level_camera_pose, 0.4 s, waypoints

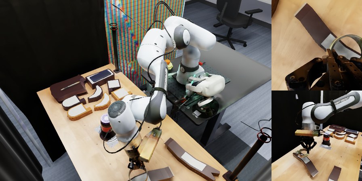R 26 835 415, 27 96 -13, -43 0 -90, 5. Camera 940, 0 68 73, 100 0 0
R506709354527596487457500410005

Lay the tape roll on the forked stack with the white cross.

R506709354527595487457500410000
